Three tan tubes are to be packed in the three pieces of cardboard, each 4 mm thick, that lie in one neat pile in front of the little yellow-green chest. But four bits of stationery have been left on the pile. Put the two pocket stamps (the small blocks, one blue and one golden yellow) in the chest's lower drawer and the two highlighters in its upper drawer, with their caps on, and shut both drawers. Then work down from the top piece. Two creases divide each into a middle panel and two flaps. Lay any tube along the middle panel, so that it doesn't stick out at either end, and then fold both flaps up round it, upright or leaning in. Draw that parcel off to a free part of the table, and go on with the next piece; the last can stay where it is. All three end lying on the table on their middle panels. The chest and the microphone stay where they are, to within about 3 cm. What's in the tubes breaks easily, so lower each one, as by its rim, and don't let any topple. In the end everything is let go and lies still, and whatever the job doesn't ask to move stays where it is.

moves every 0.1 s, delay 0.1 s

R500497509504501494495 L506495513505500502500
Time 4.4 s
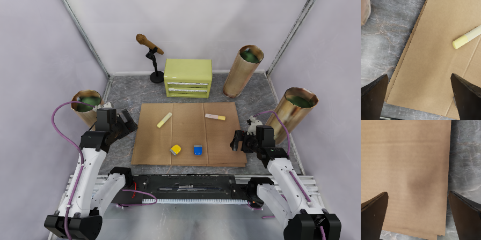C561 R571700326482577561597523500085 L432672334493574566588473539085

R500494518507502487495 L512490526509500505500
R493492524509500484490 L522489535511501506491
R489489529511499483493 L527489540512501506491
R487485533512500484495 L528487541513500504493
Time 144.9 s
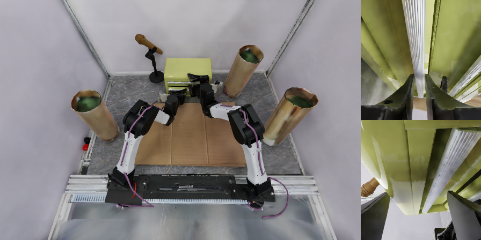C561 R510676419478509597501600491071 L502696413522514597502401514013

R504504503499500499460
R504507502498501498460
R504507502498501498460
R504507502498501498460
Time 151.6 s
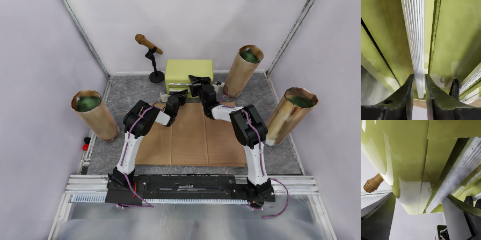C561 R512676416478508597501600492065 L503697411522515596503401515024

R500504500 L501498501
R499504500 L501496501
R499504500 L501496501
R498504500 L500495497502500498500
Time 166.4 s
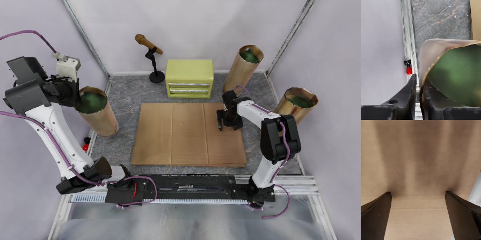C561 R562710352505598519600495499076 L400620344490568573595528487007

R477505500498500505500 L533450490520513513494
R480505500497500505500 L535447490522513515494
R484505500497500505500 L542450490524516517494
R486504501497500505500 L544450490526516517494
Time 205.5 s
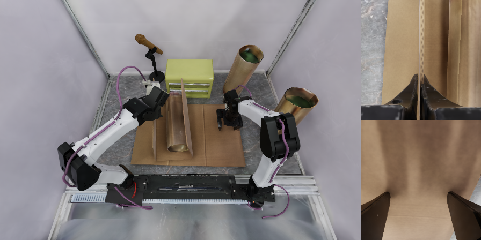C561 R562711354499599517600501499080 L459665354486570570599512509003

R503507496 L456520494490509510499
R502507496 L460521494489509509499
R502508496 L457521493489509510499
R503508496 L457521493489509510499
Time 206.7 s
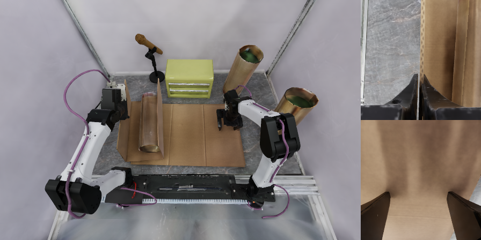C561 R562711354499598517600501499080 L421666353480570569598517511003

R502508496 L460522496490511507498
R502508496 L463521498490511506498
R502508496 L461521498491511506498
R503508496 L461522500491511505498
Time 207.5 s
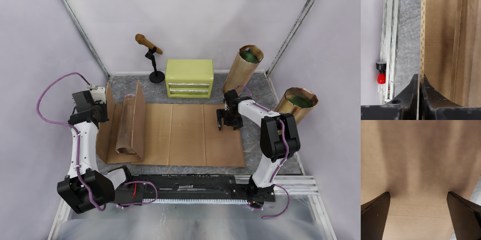C561 R562711354499598517600501499080 L397669352478571566597522509003

R503508496 L471516504494509506498
R503508496 L473513504495509506498
R502508496 L473511504495509506498
R503508496 L481509506496509505498
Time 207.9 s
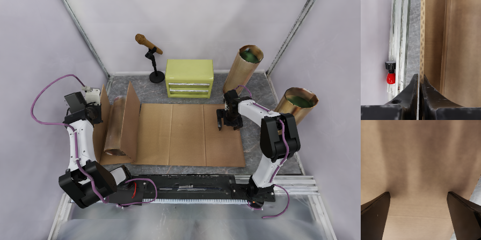C561 R562711354499598517600501499080 L389672350475573564596525508003

R503508496 L484507508497510505498
R503508496 L484507509498509505498
R503508496 L482507509498509505498
R502508496 L484507510498509505498
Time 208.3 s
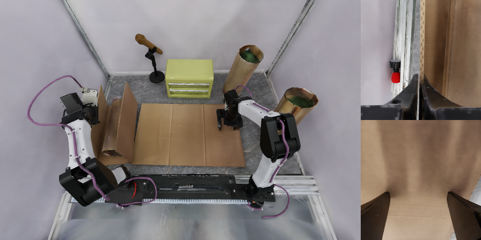C561 R562711354499598517600501499080 L387672350476573564596525508003

R503508496 L486507510497509505498
R503508496 L488507510497509505498
R503508496 L492507510498508503499
R502508496 L493505509499507502499
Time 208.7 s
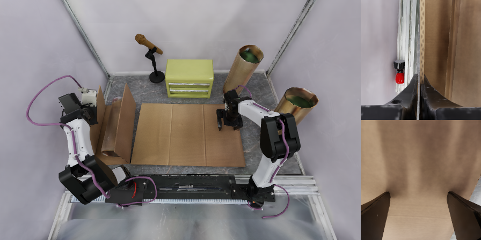C561 R562711354499598518600501499080 L385672350475573563596528506003

R502508496 L496505509499507502499
R503508496 L500504508499507502499
R503508496 L506503507499506502499
R503508496 L509502506500505501499
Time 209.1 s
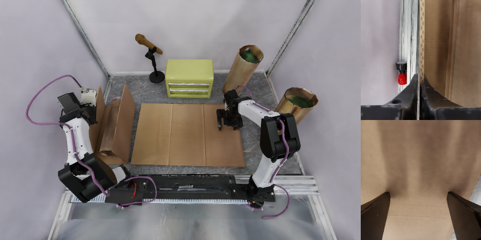C561 R562711354499598518600501499080 L384672351475573563596529504003

R503508496 L508503506500505501499
R503508496 L506503505500504501499
R502508496 L506503504500504500499
R502508496 L506503504500504500499
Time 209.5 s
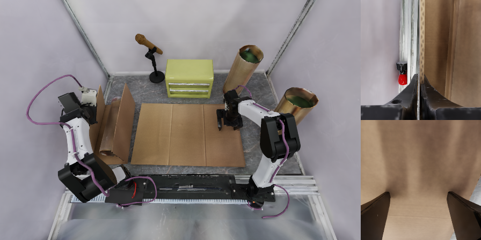C561 R562711354499598518600501499080 L384672351475573563596529504003

R502508496 L506503504500504500499
R503508496 L506503504500504500499
R503508496 L506503504500504500499
R502507496 L505503503500503500499
R502508496 L505504502
R502508496 L504504501
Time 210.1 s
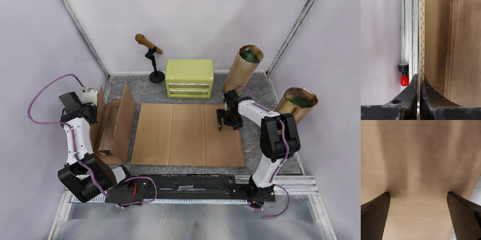C561 R562711354499598518600501499080 L384672352475573564595532501002

R503508496 L504504501
R503507496 L504502501
R503508496 L503502500
R502508496 L503501500
R502508496 L503501500
R503508496 L502501500
R503508496 L502501500
R502508496 L502501500
R502507496 L502501500
R503508496 L502501500
R503508496 L502501500
R502508496 L502501500
R503508496 L502501500
R503507496
R502508496 L501501500500500499514
R502508496 L500500501500500500513
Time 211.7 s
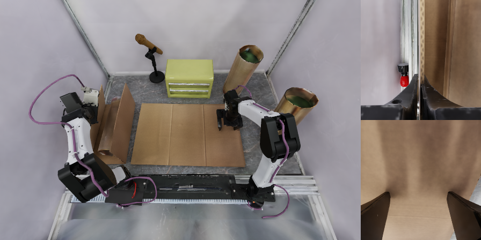C561 R562711354499598518600501499080 L385673352475573564595532501003

R502508496 L500500501500500500525
R502508496 L499502498499500500515
R503508496 L499503496498500500510
R503508496 L499504496
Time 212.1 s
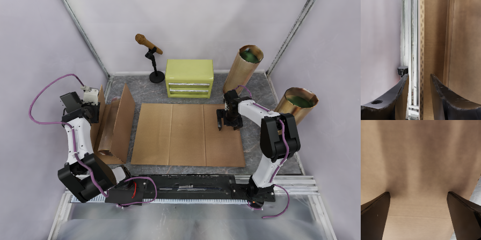C561 R562711354499598518600501499080 L385672353476571566595531501028

R502507496 L498504495497499501500
R502508496 L498504495497500501500
R502508496 L502490495
R502508496 L506476495
R503508496 L510462496
R503508496 L510449498
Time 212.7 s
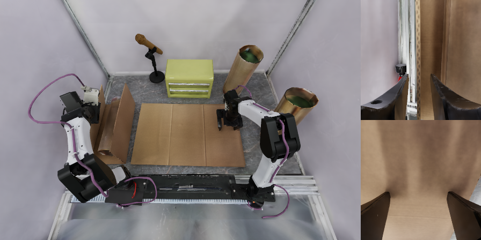C561 R562711354499598518600501499080 L387669353477573565595531500028

R502508496 L522461498499499498500
R502508496 L534478497496498493500
R503508496 L542491496494498490500
R502508496 L545493496494497488500
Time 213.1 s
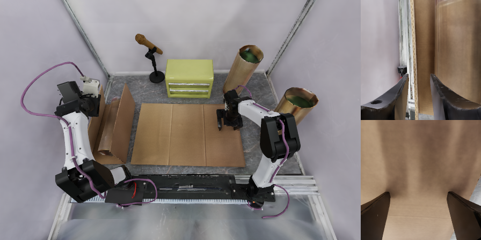C561 R562711354499598518600501499080 L396659355482574565596527496028

R503508496 L543491498495496488500
R503508496 L541490499495495489500
R502508496 L541490499495495489500
R502508496 L541490499495495489500
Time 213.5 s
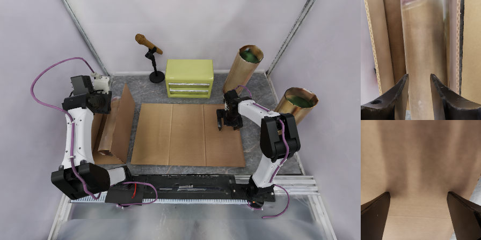C561 R562711354499598518600501499080 L411658356492578562599515493028

R503508496 L540490499496495489500
R503507496 L541493500496495489500
R503508496 L541498501496495489500
R502508496 L531499500497495492500
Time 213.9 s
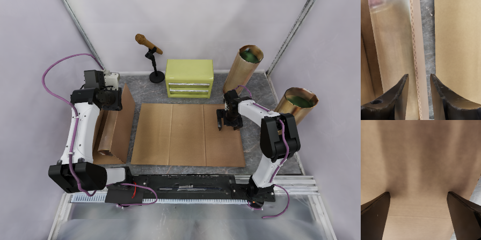C561 R562711354499598518600501499080 L425658357502581558600503492028

R502508496 L517510500498495495500
R502507496 L505519500500495498500
R503508496 L498529500501496500500
R503508496 L496533501502497501500
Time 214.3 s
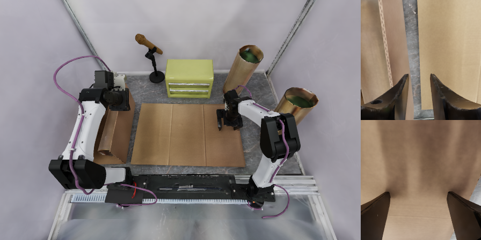C561 R562711354499598518600501499080 L430665356505584554600498495028

R502508496 L487517505505498501500
R502508496 L479503509507498502500
R503508496 L473496509506498502500
R503508496 L469496507505499502500
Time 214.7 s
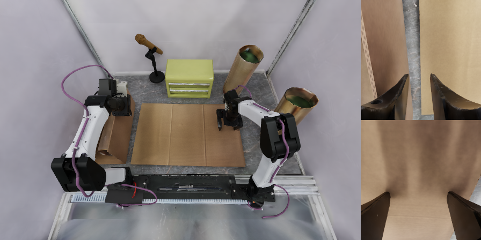C561 R562711354499598518600501499080 L427671356504584554600497497028

R503508496 L470498506504501503500
R502508496 L470499505503502503500
R502507496 L470501504502502503500
R502508496 L470502504502503503500
